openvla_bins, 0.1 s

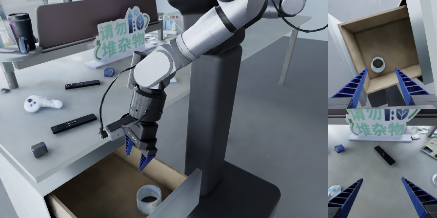R 95 -333 1290, -71 28 65, 52 -42 74, 103. L -89 153 751, -28 88 38, -55 -47 69, 76. Camera 754, 0 -86 -51

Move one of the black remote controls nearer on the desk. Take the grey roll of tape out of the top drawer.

121 129 133 124 124 118 172 129 133 133 130 126 122 113
